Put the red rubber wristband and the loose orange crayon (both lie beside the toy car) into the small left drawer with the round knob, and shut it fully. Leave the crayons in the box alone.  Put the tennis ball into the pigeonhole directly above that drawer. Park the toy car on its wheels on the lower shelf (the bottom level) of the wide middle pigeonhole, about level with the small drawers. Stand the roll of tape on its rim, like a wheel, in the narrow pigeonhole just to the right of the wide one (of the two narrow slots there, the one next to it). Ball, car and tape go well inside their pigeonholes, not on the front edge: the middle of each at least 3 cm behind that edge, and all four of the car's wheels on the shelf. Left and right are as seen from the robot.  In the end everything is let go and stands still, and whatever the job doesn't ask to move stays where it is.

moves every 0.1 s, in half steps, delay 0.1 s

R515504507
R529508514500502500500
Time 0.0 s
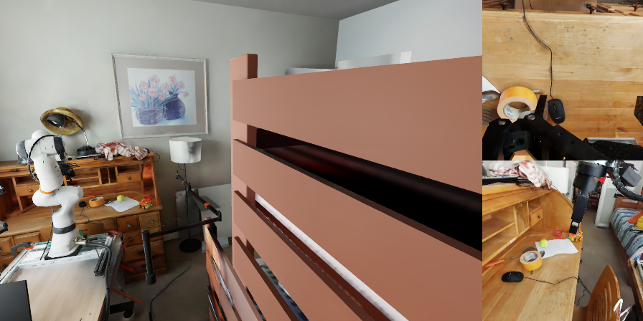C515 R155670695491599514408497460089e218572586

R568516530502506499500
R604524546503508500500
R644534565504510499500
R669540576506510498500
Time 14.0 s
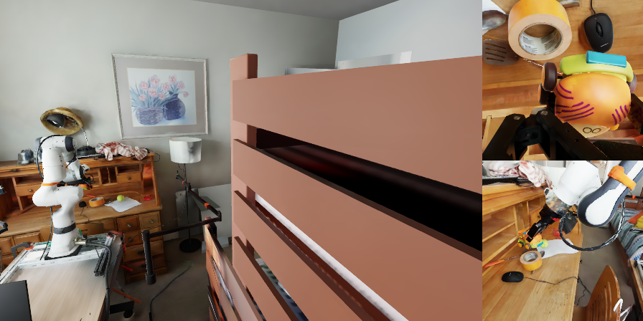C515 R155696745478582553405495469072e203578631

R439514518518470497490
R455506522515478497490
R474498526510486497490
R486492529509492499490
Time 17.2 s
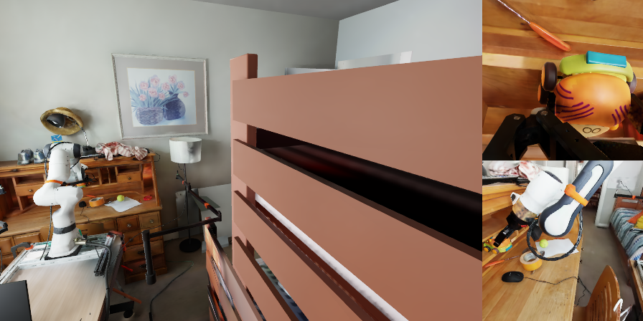C515 R134700772468576557413501451072e197594654

R493506505
R494504502
R496504501
R496504501500498500517
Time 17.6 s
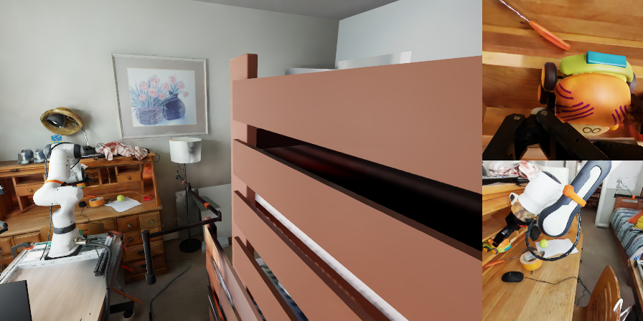C515 R134700773468576557413501451072e197595655

R497502500500498500517
R499502498500498500517
R502502499500500500510
R507504485
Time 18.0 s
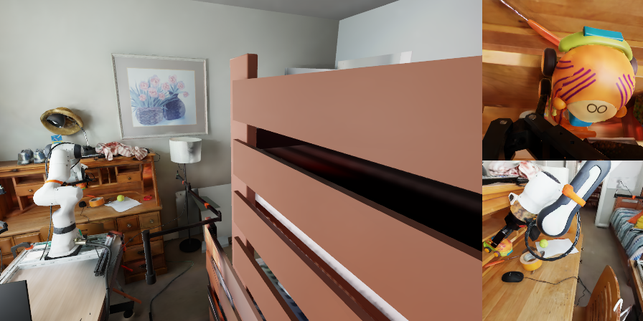C515 R133700773468576557413501450088e197595655

R510504473
R520506452503504500500
R526504433505508504500
R528500429512516506500
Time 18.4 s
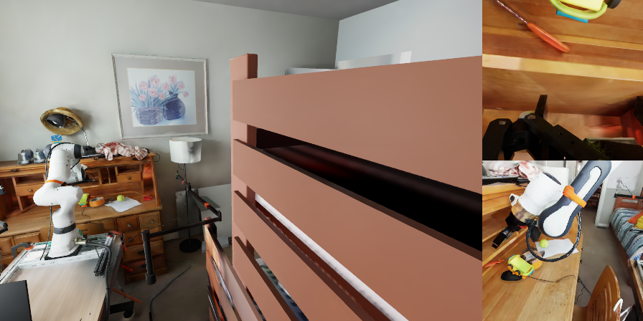C515 R134702772468576557413501450088e196595654

R527494431514522510500
R525490438518528512500
R522486445519530513500
R524486454515526511500
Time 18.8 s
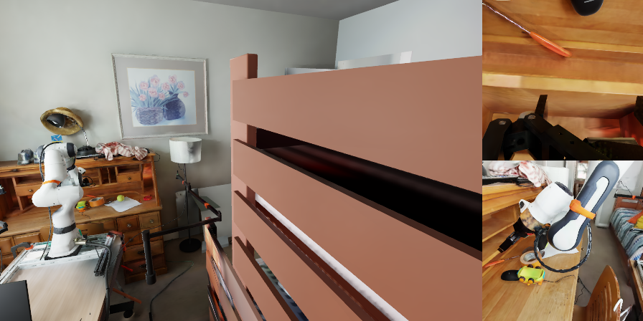C515 R135703765471570565410502457088e188594649

R525486465514520510500
R528488480509514506460
R529488492508512504460
R527490496505510504460
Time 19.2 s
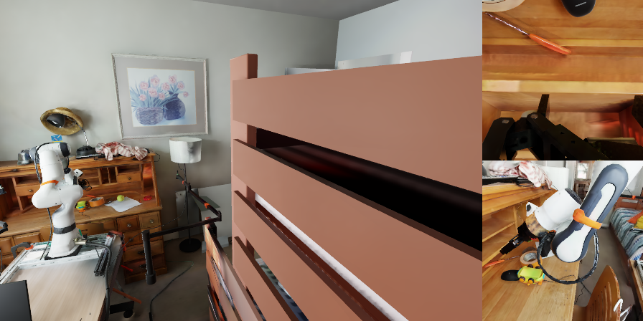C515 R135703761473566570407501463080e182593645

R522490497505508504460
R518490494504508502463
R514494492504506502473
R502496503501504502482
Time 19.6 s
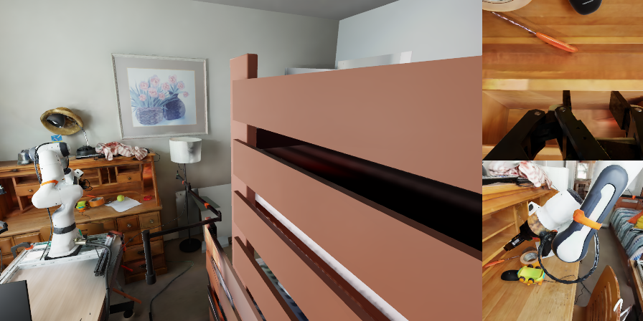C515 R138702761474565572406501466041e181593645

R493498515501502502492
R490498531
R485498545
R479502557
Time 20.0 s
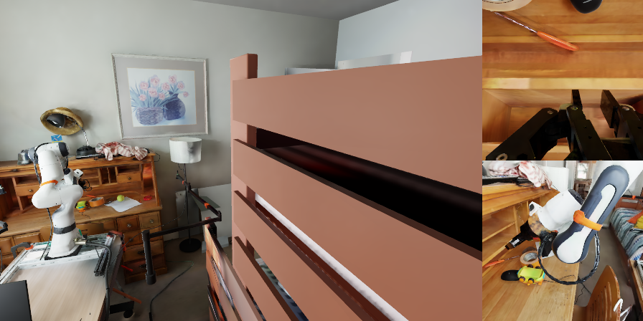C515 R138702761475564573406501467028e180594644

R476506563
R478510562
R481510560
R486510546
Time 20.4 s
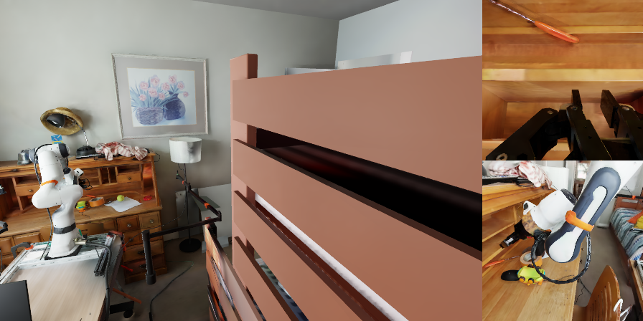C515 R135701767475563573406501467028e179596646

R490508534
R493508525
R494506519
R496506518
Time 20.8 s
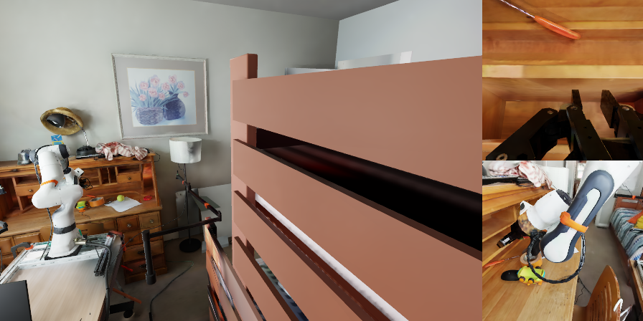C515 R134702770475563574406501467028e178598648

R496506518
R496504515
R495504511
R495504503
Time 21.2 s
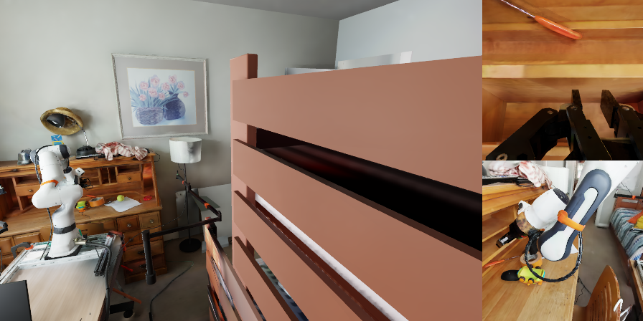C515 R134702772475564573405500468028e178599649

R497502500
R498500497
hold
hold
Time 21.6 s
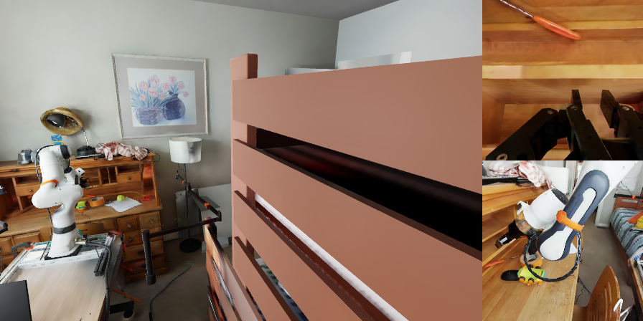C515 R133702772475564573405500467028e179599649

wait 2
R507496483
R512492469
R526486433493504505540
R540476398489508508540
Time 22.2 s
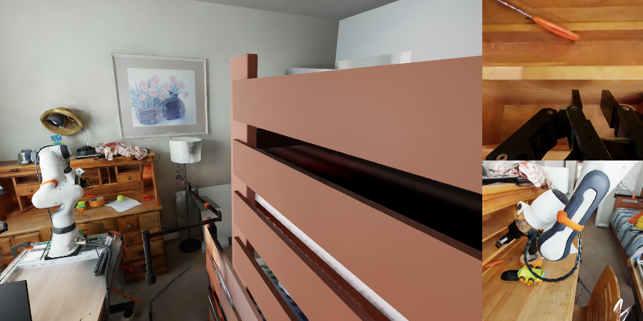C515 R134703772475564572405500467029e179598649

R534470402474520519540
R524468417459530529540
R515476438449536536539
R513480456445538539530
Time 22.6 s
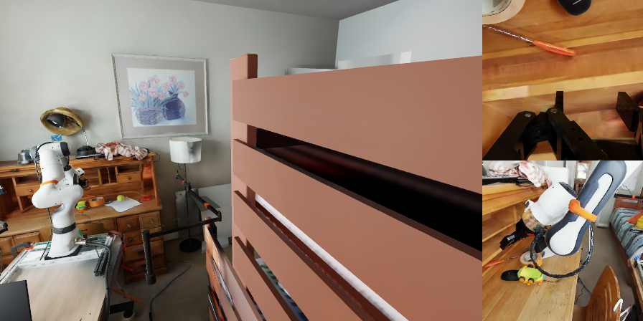C515 R136702762475571566403487477063e184592644

R520490466446540541521
R519496474444540542512
R514506475446540545500
R510512473448538547500
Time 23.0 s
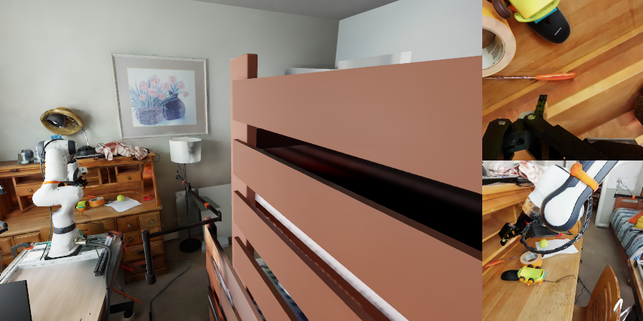C515 R139700758471582549407465503089e197587644

R511520470450538550500
R514528468451534552500
R518538467455532554500
R523546467457532557500
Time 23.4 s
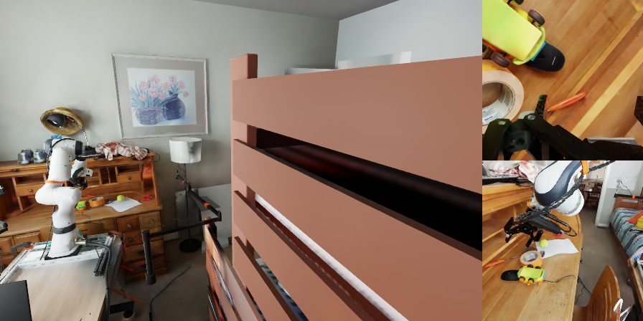C515 R142702754458584534422447533089e207586646

R525552463460534558500
R527556459460536558500
R527558449462540557500
R528560439462542554500
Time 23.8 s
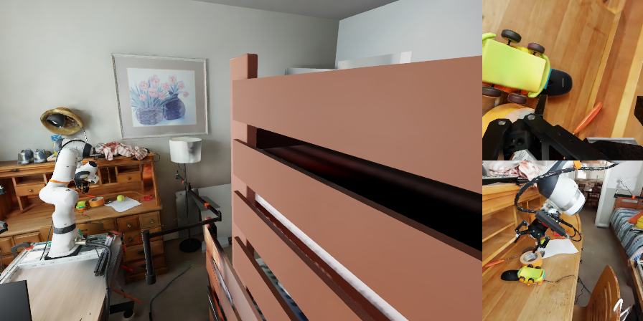C515 R148708749438574527452437561089e221589651

R528560426463546551500
R528560419463548548500
R529560413462550544500
R530560410461552542500
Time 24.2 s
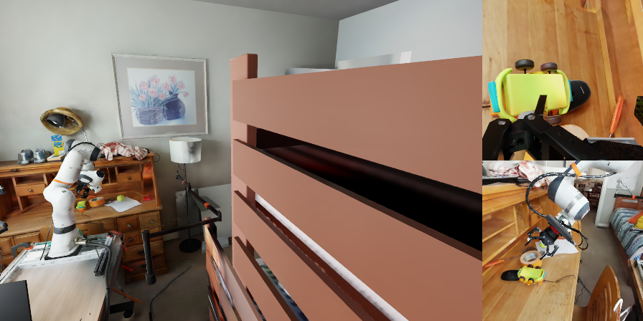C515 R153715741427561532487442580089e233593653

R525556414463554541500
R524552419465556540500
R522546428466558539500
R520542434466558539500
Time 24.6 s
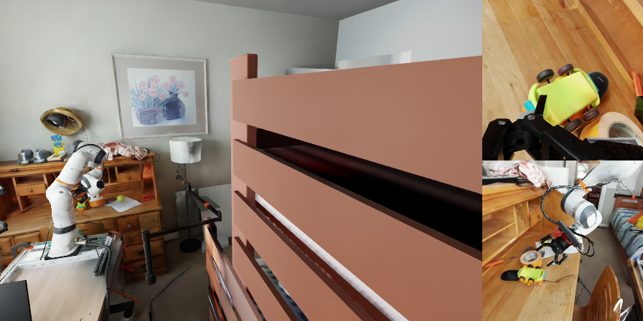C515 R157720734426552542519455587089e241596653

R519540444468560538500
R521540451467560536500
R520540456470558534500
R518538460472556532500
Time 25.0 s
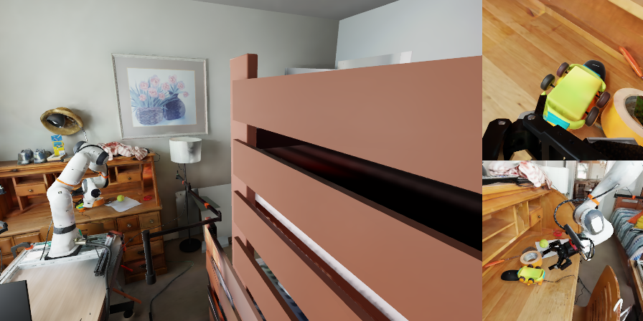C515 R159722730430543558553476581089e245598652

R515540465474550529500
R514542468475546523500
R511562467479534515500e506530525
R508580467484522509500
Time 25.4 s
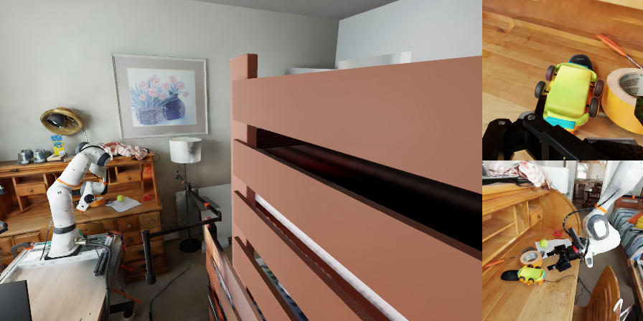C515 R161723730440538570574494567089e248600653

R505586465487512502500
R497584465487506499500
R492568469490504497500
R491552474492502496500
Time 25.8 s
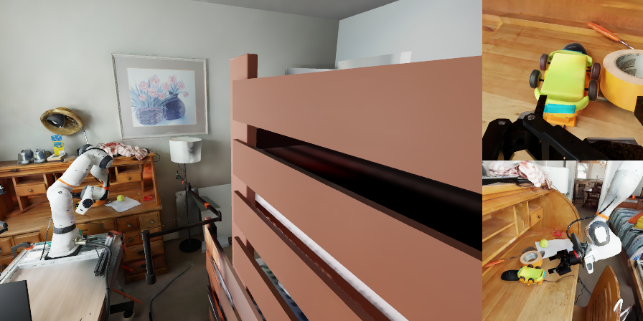C515 R162730729443537573579499561089e250605656

R491540474491500494500
R493536473491500494500
R493534473491498494500
R494534470491498494500
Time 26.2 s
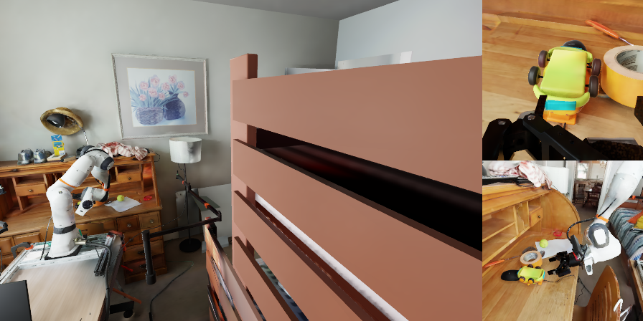C515 R162732730443537574579500561089e251607657

R493530473491498494500
R497522478492500496500
R498512484
R503506490
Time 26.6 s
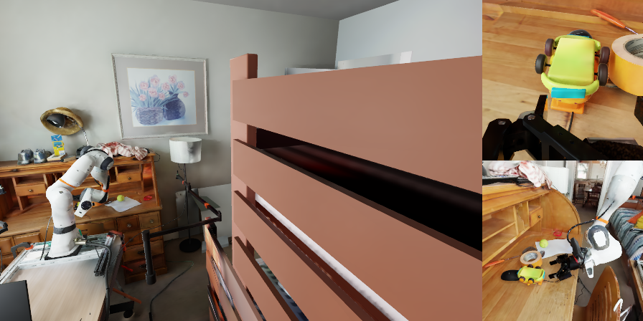C515 R161735727444540573579500561089e249608659

R504500495
R504498499
R503496500
R503496500
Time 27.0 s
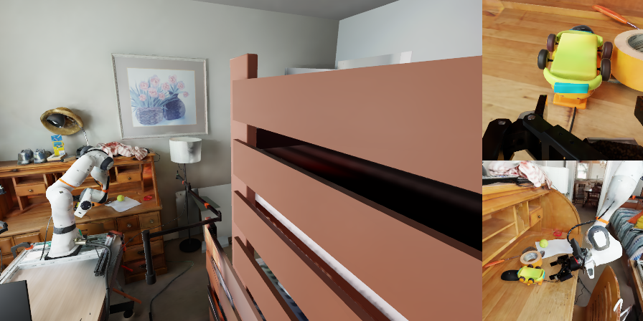C515 R161736726444541572579500561089e249608659

R503496500
R503496500
R503496500
R503496500
R503496500
R502496499
hold
R499496498
R499496498
R498496501
R498496501
hold
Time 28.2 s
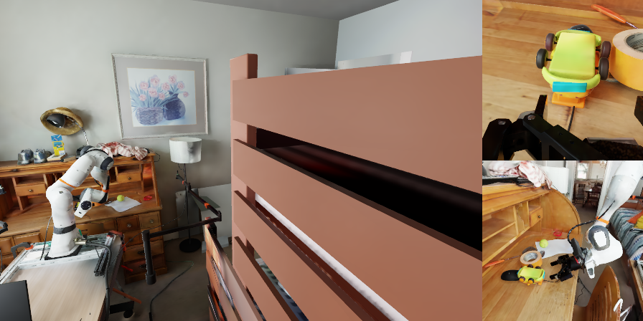C515 R162736726444541572579500561089e249608659

hold
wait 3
R488508501
R476516505
R467522506
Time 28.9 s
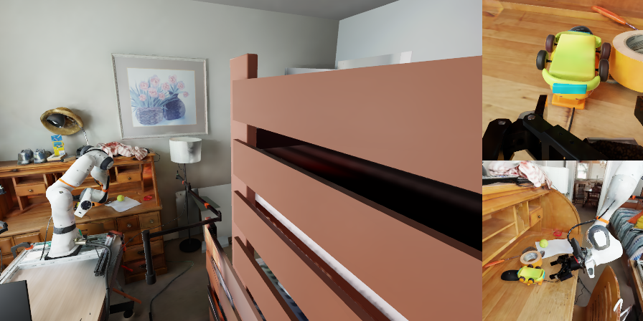C515 R161736726444541572579500561089e249608659

R459528507
R464526511
R475524513
R477530526
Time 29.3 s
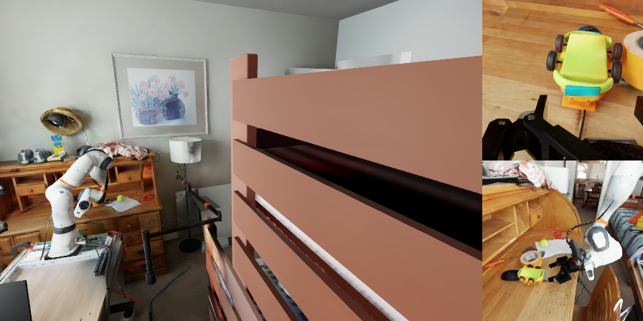C515 R157737725444542571579501562089e247609660

R475536537
R469542546
R465546547
R465546544
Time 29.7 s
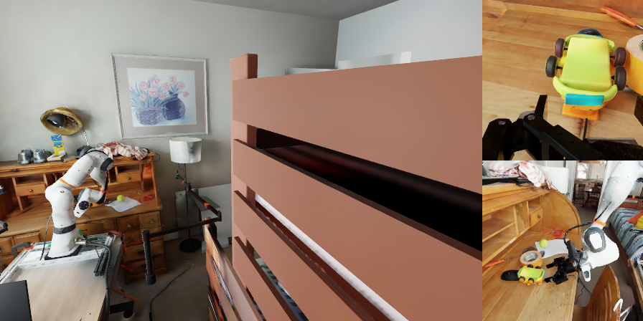C515 R155737729444541572579501561089e246611662

R474544533
R478542528
R483542524
R485542523
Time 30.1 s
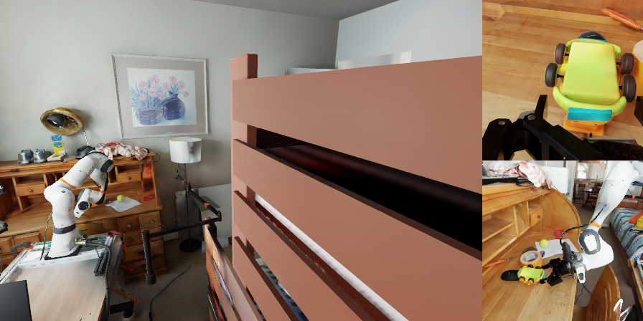C515 R152739733444540573579501561089e245614665

R485540520
R484540519
R482540520
R482540520
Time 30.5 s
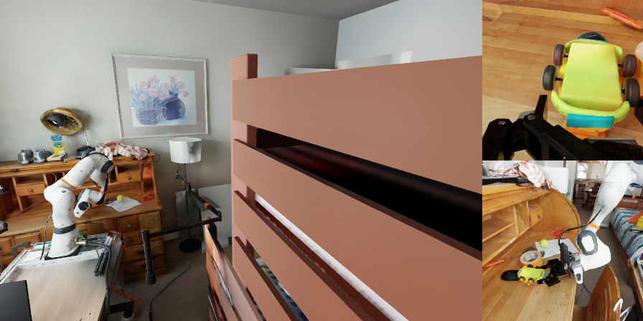C515 R150740735444540573579501561089e244616667

R486538518
R489536513
R491534509
R492534506
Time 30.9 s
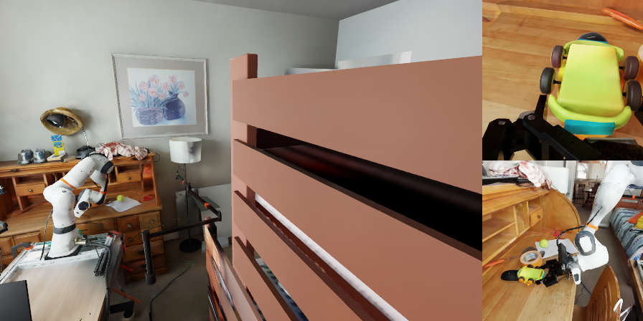C515 R149741737444540573579501561089e243618668

R493534505
R493532505
R493528505
R493520505
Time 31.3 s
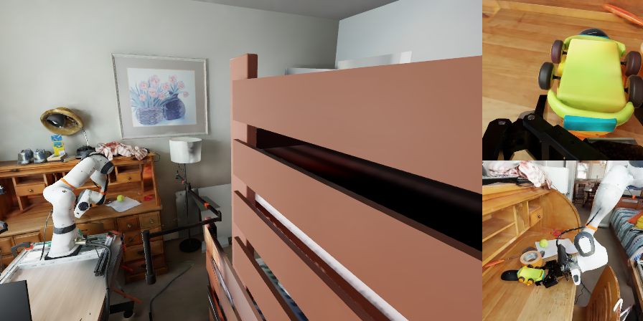C515 R149743737444541572579500561089e243619669

R497510502
hold
hold
R503496500
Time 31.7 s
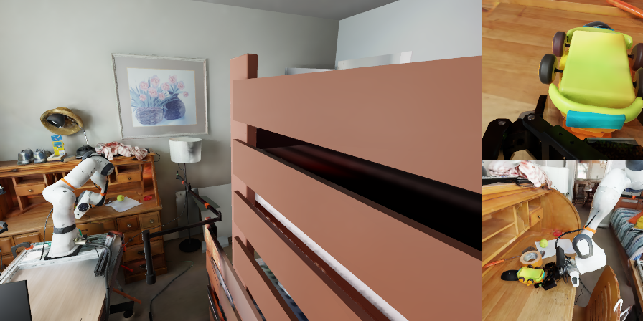C515 R148746737444541572579501561089e242621670

R503494500
R503496500
R503496498
R503496498
R503496498
R503496498
R503496498
R503496498
R503496498
R503496498
R502496499
R500496497
R500496497
R499498496
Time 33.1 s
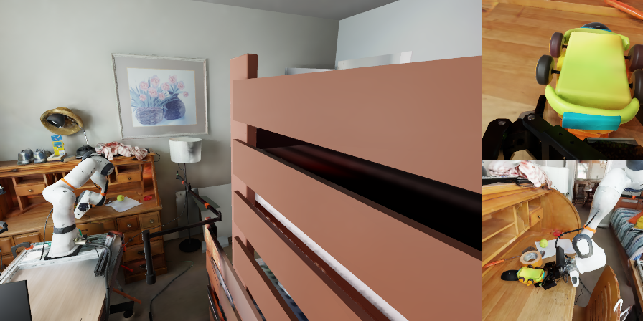C515 R148745738444541572579500561089e242621670

hold
hold
hold
hold
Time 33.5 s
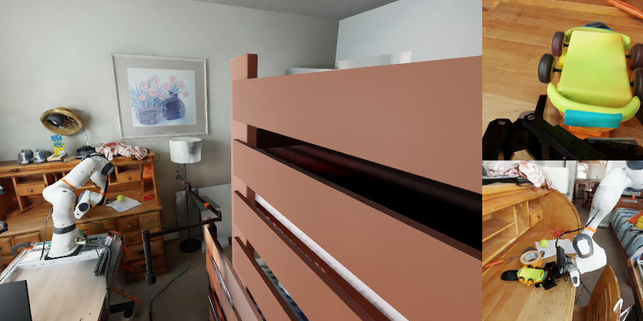C515 R148745737444541572579500561089e242621670

hold
R500498503501500502460
R500496503501500502460
R500496503501500502460
R498496501501500502460
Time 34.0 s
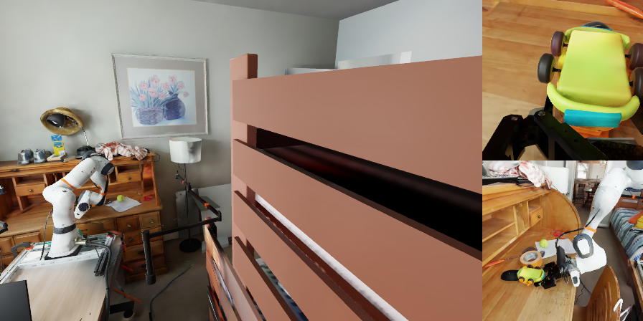C515 R149745737444541572579500561071e242621670

R498496501501500502460
R497496500501500502460
R497496500500500500460
R497496500500500500460
